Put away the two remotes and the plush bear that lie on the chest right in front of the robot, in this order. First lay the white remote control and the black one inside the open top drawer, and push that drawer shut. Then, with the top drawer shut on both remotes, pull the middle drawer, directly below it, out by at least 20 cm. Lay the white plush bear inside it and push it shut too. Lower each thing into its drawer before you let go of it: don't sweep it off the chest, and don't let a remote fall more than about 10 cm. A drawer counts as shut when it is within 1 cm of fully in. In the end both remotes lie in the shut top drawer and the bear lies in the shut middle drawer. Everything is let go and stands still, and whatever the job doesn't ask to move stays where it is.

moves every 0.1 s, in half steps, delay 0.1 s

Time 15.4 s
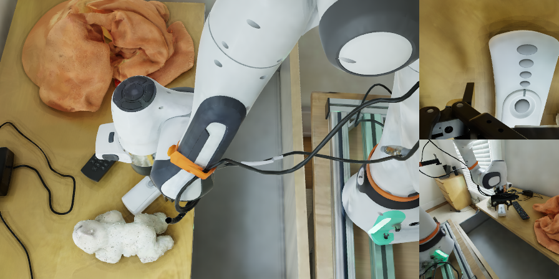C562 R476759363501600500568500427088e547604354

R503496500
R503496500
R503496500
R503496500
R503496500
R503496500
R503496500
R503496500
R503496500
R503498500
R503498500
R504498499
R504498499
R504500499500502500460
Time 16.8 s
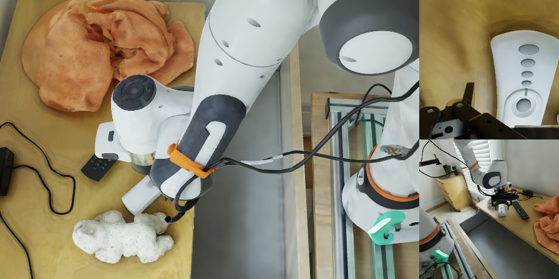C562 R475758363501600500568500427088e547604355

R503500500500502500460
R501500499500502500460
R500500500500502500460
R500500500500502500460
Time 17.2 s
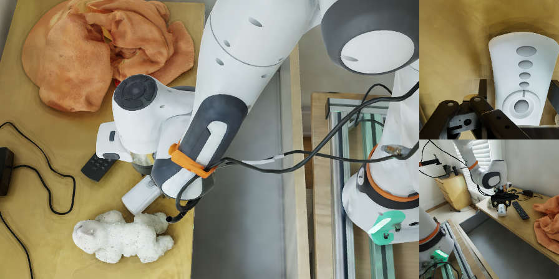C562 R476758363501600500568500427061e547604355

R500500500500502500460
R500500500500502500460
R500500500500500500460
hold
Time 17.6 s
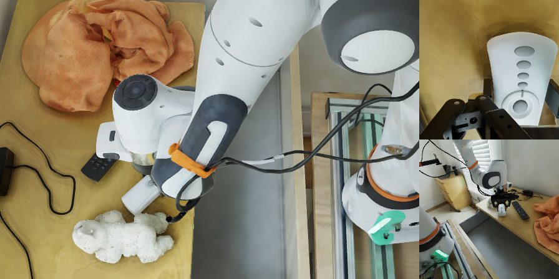C562 R476758363501600500568500427057e548603354

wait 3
R500474500
R500446500
R500400500
R506364500
R521356511500506500490
R537362523501512499490
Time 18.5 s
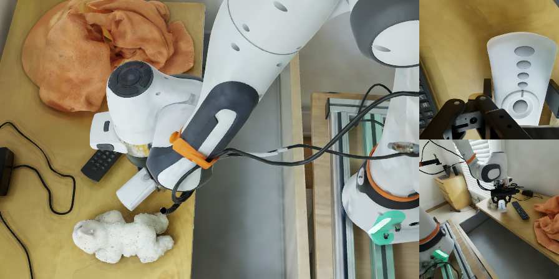C562 R474747362500600499568500427057e556599354

R547402528501526499490
R548438529503538497490
R545466529503546497490
R543482529504548496490
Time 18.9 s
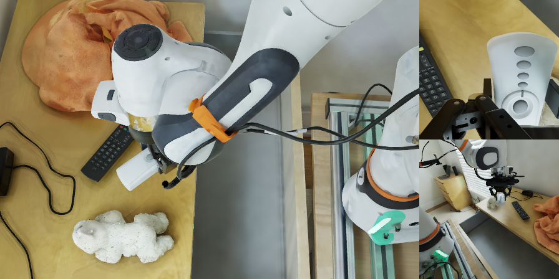C562 R479732365499600498557499418057e571594354

R542488532504550496490
R544488533504552496490
R545490535504552496490
R546490536504552496490
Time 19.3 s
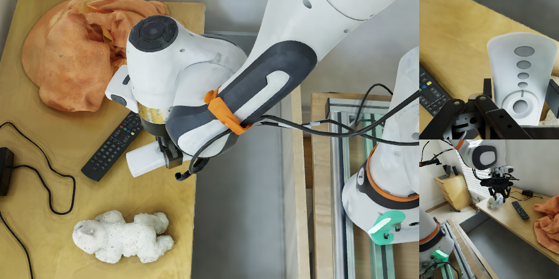C562 R484731368499600498533499406057e576593354

R548490538503552497490
R546492539503552497490
R546492539503552497490
R546492539503552497490
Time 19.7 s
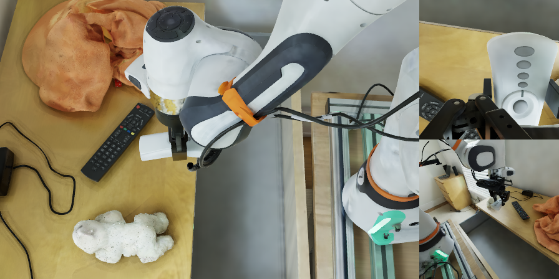C562 R490731372499600498506498400057e581592354

R546492539503552497490
R546492539503552497490
R546492539506552497490
R546492536506552497490
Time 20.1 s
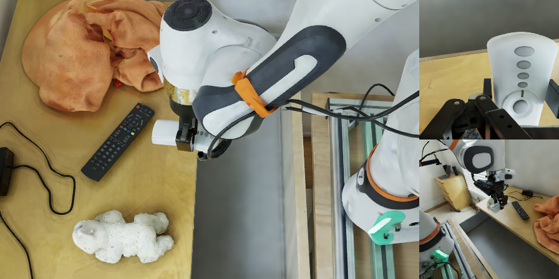C562 R497731377499600498478498402057e586592353

R546492536503552497490
R546492536503552497490
R545492535503552497490
R545494535503552497490
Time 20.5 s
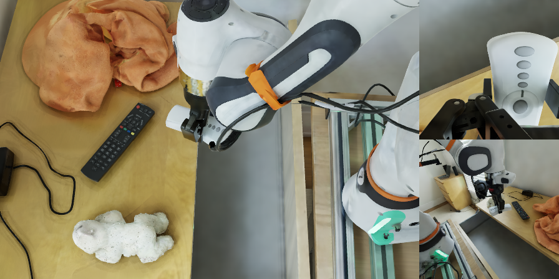C562 R503731381499600498452498412057e590591352

R542496532503552497490
R541498530504552496490
R538500530504552496490
R537504529504552496490
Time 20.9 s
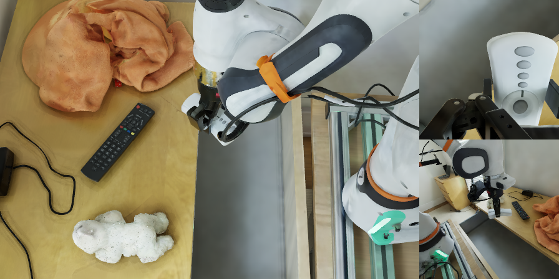C562 R509731385499600498430498429057e593592351

R534506529503552497490
R531508526504552499490
R527512524504552499490
R526514522504552499490
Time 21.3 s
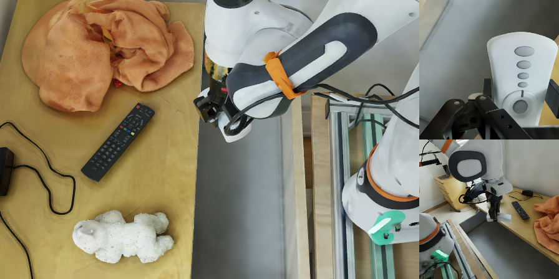C562 R514732388500600498413499450057e595592350

R530536524504546499490
R534558526504540499490
R533564524503530497490
R523582517502524496490
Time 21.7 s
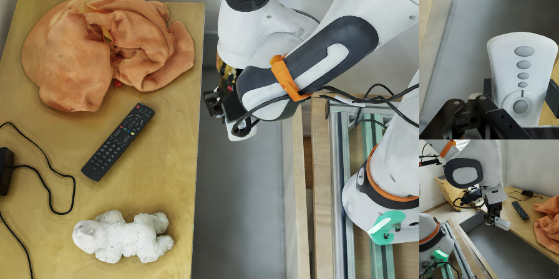C562 R519737391499600499404499472057e593592350

R514592512502518496490
R507604507502516496490
R503586506502512496490
R500592503500510494490
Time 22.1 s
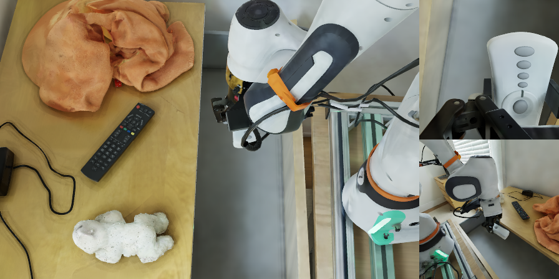C562 R523748392499600500401499483057e583592355

R497596503499512496490
R494604503499512496490
R493588504499510496490
R493594504499510496490
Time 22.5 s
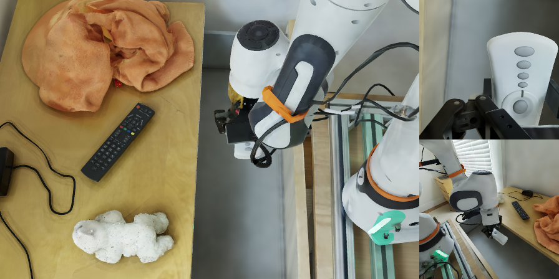C562 R525759391500600500400500490057e569595364

R491602502500510497490
R492612500500512497490
R492594500499508496490
R493600501500508494490
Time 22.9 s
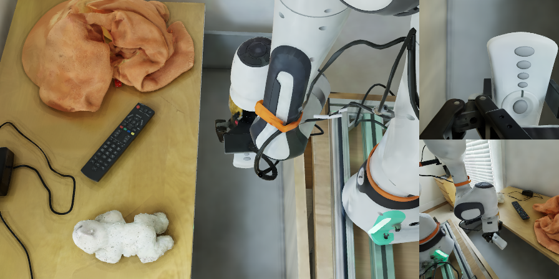C562 R525770390500600500400500497057e555602372

R491604502502508496490
R493614501502508496490
R494598500502506496490
R496604498
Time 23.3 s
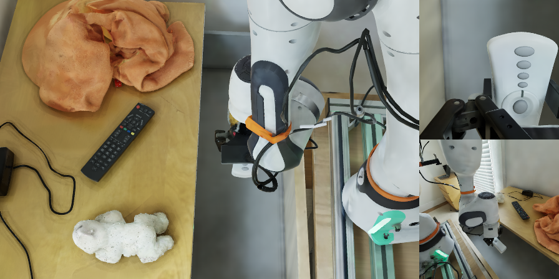C562 R525781389501600499400501501057e543613378

R493608498
R493616495
R493598495
R493600493
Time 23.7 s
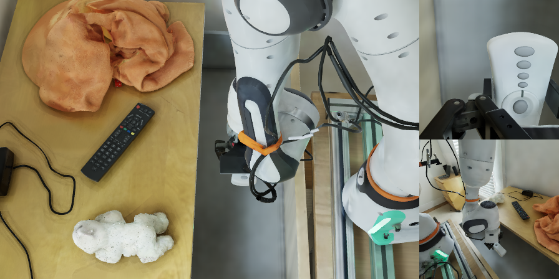C562 R525792389501600499400501503057e533624382

R495594494
R493590495
R495582494
R496568496
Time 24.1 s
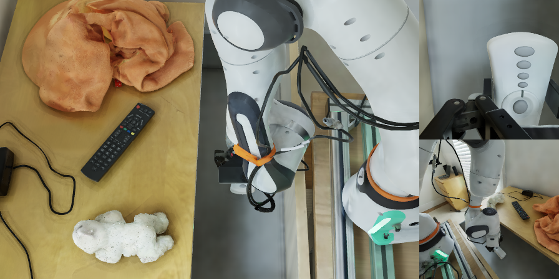C562 R525803388502600499400502503057e526636385

R497560497
R496552498
R497548500
R497544500
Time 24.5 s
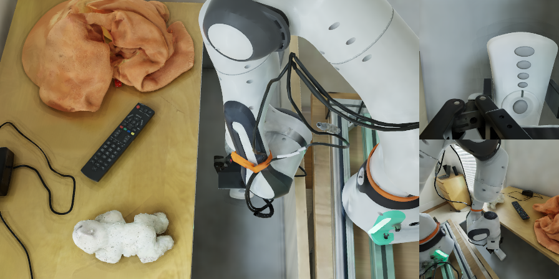C562 R525809388502600499400502503057e523642386

R499542499
R499542499
R500540497
R500534497
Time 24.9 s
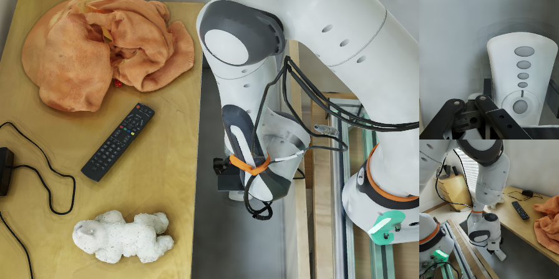C562 R525812388502600499400502503057e522646387

R501528499
R501524499
R501520499
R501520499
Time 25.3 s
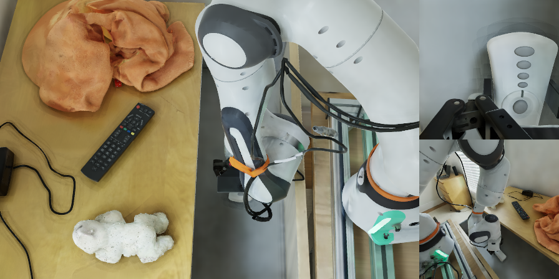C562 R525814388502600499400502503057e521648387

R501518499
R501518499
R500514500
R501508501
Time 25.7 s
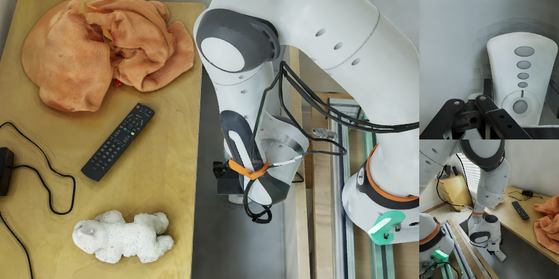C562 R525815387502600499400502503057e521649387

R501502504
R501502504
R501502504
R501502504500500500522
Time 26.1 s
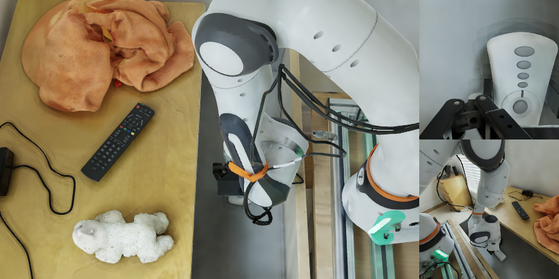C562 R524816387502600500400502502057e520650386

R501502504500500500522
R501502504500500500522
R501500501500500500515
R500498497500500500506
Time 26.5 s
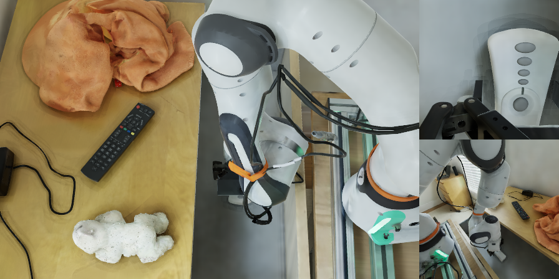C562 R525816388502600500400502502076e520651386

R500496494
R499494496
R500494497
R500494497
R500494497
R501494499
R501494499
R503468500
R503442503
R503398506
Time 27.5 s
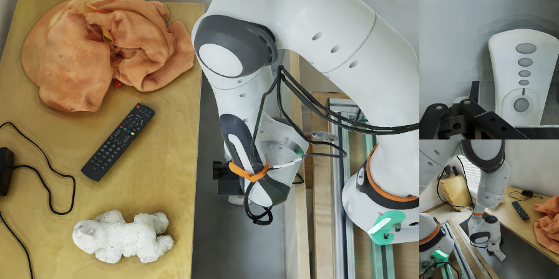C562 R525816388502600500400502502078e520649386

R504364510
R508338512
R511324512
R511318512496502496500
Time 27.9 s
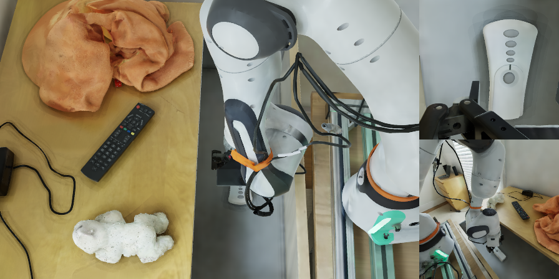C562 R523801389500600501400500503078e527634383

R509318510496502496500
R508318512496506498500
R507318510497508500500
R504320510497508500506
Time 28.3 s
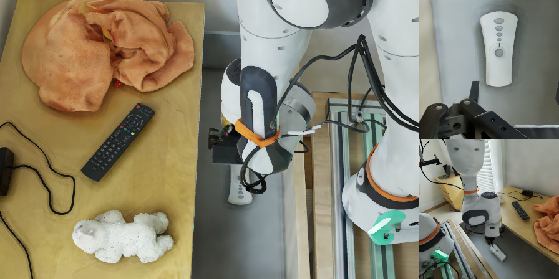C562 R522778391501600501400501506078e545610374

R502320509499510501506
R490324501499510501506
R483326496499510501500
R459340497500514503500
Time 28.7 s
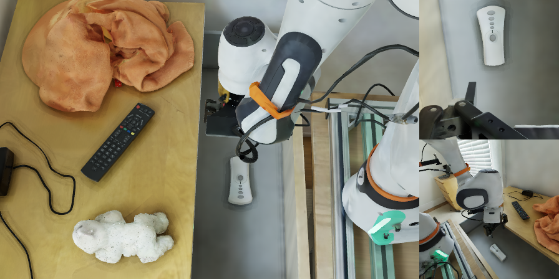C562 R520755393501600500401501512085e571595362

R436354498500518503500
R418392499501522501500
R409426499500522497500
R405454497499522496500
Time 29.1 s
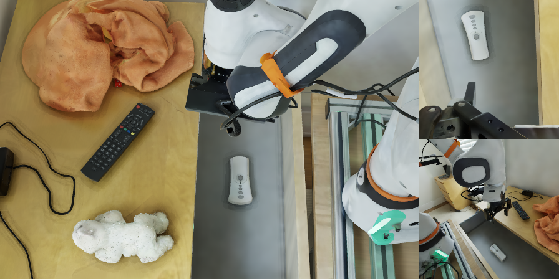C562 R511735392498600500402498521086e590592354

R429478499497516494500
R425492501497516494500
R418500502496518493500
R404502501496520493500
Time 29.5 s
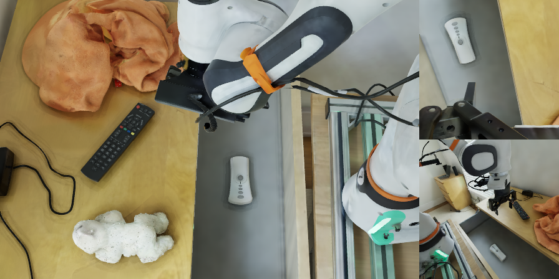C562 R500730391497600501404497529086e587592354

R421502502496514493500
R415504502496514493500
R412504501496516493500
R400502499496518496500
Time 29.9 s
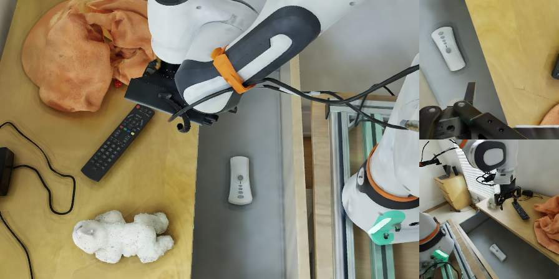C562 R489729390498600501407497537086e578593356

R419502500496514496500
R416504500496514496500
R412504501496516493500
R405502500496518493500
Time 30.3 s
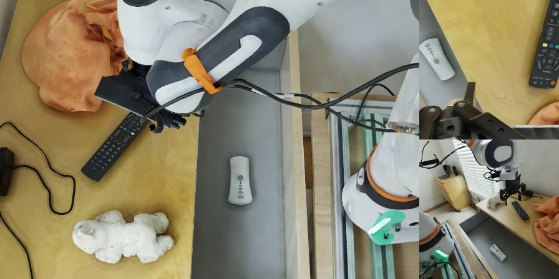C562 R478729389498600501410497543086e570594358

R419502500496514493500
R425504501496514496500
R435506503496512496500
R440504503496512496500
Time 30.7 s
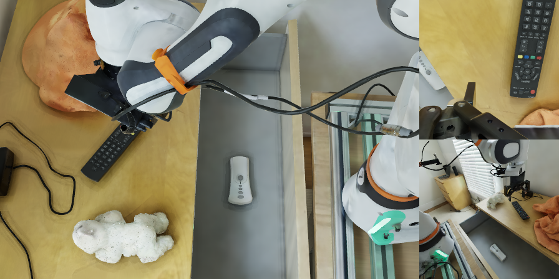C562 R467728388498600501413498550086e562597359

R449502503496510496500
R456502502496508496500
R462502502496506496500
R467502503497506494500
